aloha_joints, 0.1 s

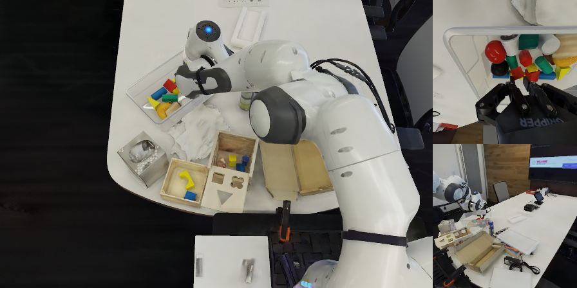R joints 17 75 13 -63 -16 159 -12, 740 383 94, 31 23 -92, -67 74 -4, 28. Camera -10 293 1008, 45 -2 -89, -1 -100 1
[0.303, 1.306, 0.231, -1.093, -0.273, 2.776, -0.214, 0.32]

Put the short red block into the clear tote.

[0.315, 1.353, 0.231, -1.034, -0.272, 2.774, -0.218, 0.00]
